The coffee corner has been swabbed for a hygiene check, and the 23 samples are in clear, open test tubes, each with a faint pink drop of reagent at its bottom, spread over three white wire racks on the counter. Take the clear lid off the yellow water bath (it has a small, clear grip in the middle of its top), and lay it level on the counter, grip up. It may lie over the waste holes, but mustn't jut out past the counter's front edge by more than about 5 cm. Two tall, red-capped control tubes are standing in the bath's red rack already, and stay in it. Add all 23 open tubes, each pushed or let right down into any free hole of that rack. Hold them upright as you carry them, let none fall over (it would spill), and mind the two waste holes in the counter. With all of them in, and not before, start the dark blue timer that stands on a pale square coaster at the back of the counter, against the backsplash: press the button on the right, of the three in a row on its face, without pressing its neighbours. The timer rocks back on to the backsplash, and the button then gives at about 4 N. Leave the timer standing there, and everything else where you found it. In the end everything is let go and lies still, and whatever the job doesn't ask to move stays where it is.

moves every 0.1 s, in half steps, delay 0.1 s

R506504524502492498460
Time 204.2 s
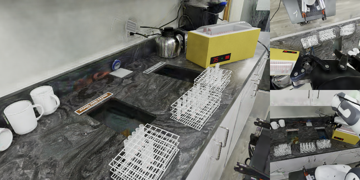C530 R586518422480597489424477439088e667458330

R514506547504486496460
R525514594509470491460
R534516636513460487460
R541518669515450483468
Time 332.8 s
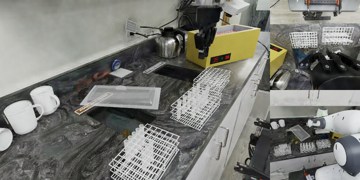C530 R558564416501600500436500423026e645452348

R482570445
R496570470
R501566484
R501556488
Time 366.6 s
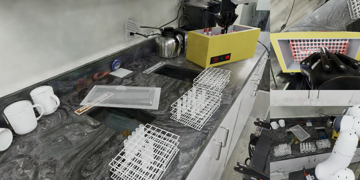C530 R616567512500600500407500463011e626468396

R495510510
R497508510
R499502510
R501498508
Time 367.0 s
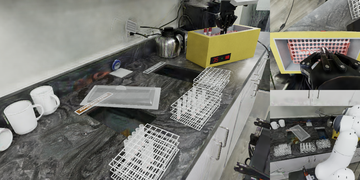C530 R615568513500600500407500463011e625469397

R500496506
R500496506
R500496504
hold
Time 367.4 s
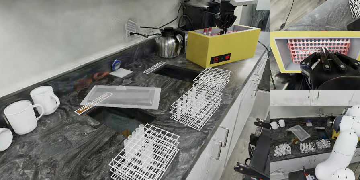C530 R615568513500600501407500463011e625469398

hold
hold
hold
hold
R500500496498500500515
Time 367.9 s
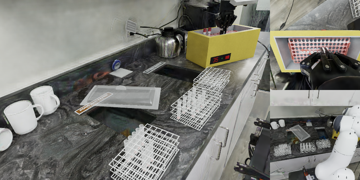C530 R615568514500600501407500463011e625469398

R500500496498500500515
R500502496498500500515
R502502498498500498507
hold
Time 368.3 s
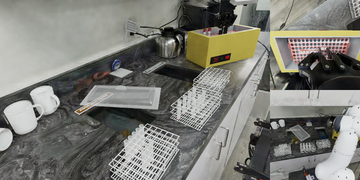C530 R615568514500600500407500463026e625469398

hold
hold
hold
hold
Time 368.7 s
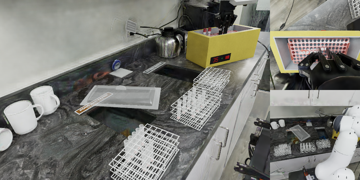C530 R615568514500600500407500463026e625469398

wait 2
R502472500
R502446500
R490404479502498500500
R479372455502496500500
R453388401502490500500
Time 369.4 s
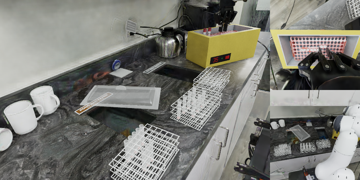C530 R614561514500600499408500462026e626468396

R427416357502486500500
R409454322500484500500
R403482299500482500500
R404498293500482500500
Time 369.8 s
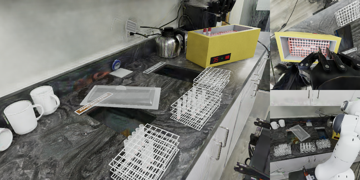C530 R603548500501600499411501454026e629461384

R408506294502482502500
R413518298504478504500
R415528302506476504500
R417540306506474504500
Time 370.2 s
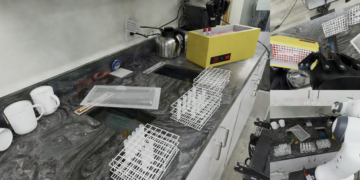C530 R587548473502600497418500443026e635454368

R420548307506474504500
R420552311506474504500
R422552313508474503500
R422552317508480505500
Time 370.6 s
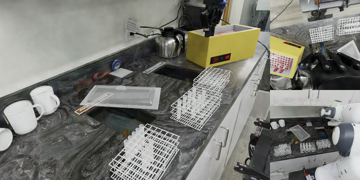C530 R572553447502600497427499431026e640452357

R422552319508486505500
R425550325506492506500
R427550329504494506500
R437554348502496506500
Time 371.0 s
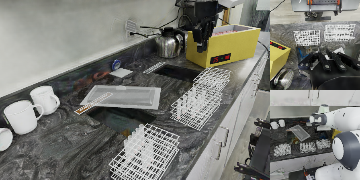C530 R558560422503600499435501424026e643452351

R446558368502498506500
R467568406502500506500
R481576437502502506500
R493576464500504506500
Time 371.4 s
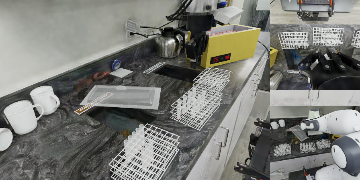C530 R549567404503600500438502422026e642452349

R499572480500506504500
R501560486500506504500
R501550486500506504500
R501538486500504504500
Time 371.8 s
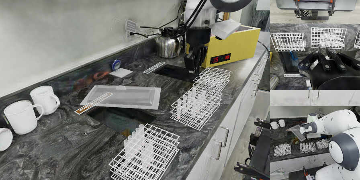C530 R548576402502600500438501422026e638452351

R503532486500504504500
R503526486500504504500
R503522486500504504500
R503518486500504504500
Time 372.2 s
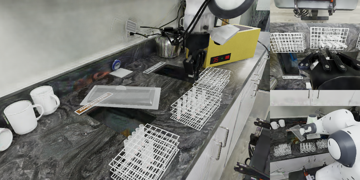C530 R548579402502600500438501422026e636452352

R503516486500504504500
R505514486500504504500
R505512486500504506500
R505510486500504504500
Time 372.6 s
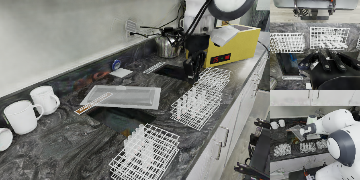C530 R548581402502600500438501422026e636452353

R505504488
R504498494
R502494498
R502492500
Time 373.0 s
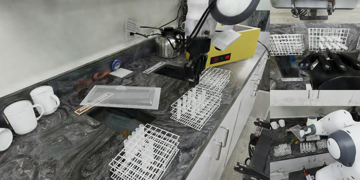C530 R548582400501600500437500423026e636452353

R502494502
R504496500
R504498500
hold
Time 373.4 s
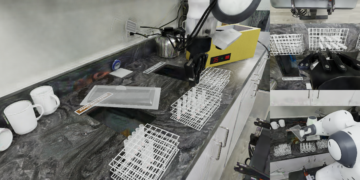C530 R548581400500600500436500423026e637452352

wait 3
R500510500500502500500
R502518498
R502528498
R500536500
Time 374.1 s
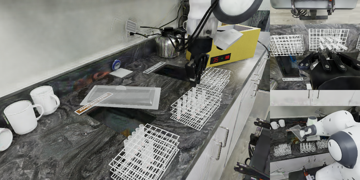C530 R549582400500600500436500423026e637452352

R496540502
R494542502
R492538505
R490532505
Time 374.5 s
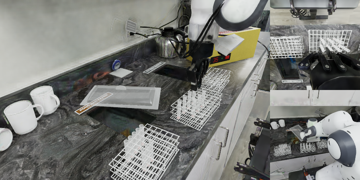C530 R550586400500600500436500423026e636452353

R490524505
R490518505
R490514505
R490512505
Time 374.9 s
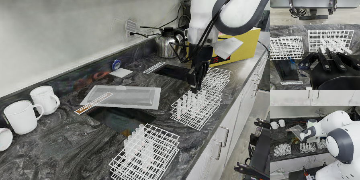C530 R550588400500600500436500423026e634452354

R490510505
R492510503
R492506503
R492502503
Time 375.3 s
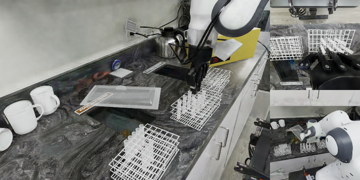C530 R550589400500600500435500424026e633452355

R494498502
R494498502
hold
hold
